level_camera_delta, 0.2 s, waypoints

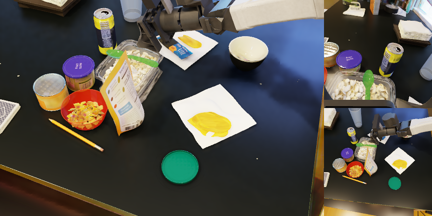R -42 566 726, -81 41 42, 38 -17 91, 59. Camera 712, 0 76 65, 100 0 0

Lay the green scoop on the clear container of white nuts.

R515489499500498497499
